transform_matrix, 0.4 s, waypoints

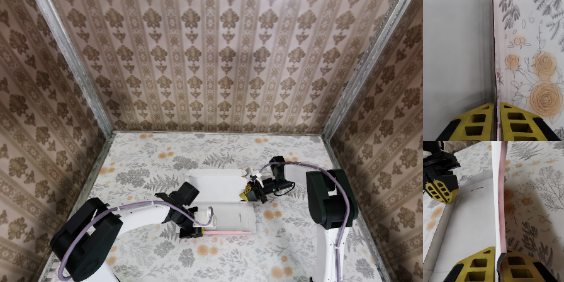R 357 -104 62, -13 90 -41, 95 0 -31, 1. L 222 53 27, -4 -49 -87, -100 -1 6, 1. Camera -81 7 856, 67 2 -74, 3 -100 0
right matrix: 0.285 0.949 -0.132 0.357 0.428 -0.003 0.904 -0.104 0.857 -0.314 -0.408 0.062; gripper: 0.001
left matrix: 0.040 -0.998 -0.042 0.222 -0.871 -0.014 -0.491 0.053 0.489 0.056 -0.870 0.027; gripper: 0.001

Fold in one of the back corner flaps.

right matrix: 0.273 0.955 -0.121 0.365 0.425 -0.007 0.905 -0.104 0.863 -0.298 -0.408 0.063; gripper: 0.000
left matrix: 0.026 -0.999 -0.046 0.219 -0.873 0.000 -0.487 0.054 0.486 0.053 -0.872 0.026; gripper: 0.000
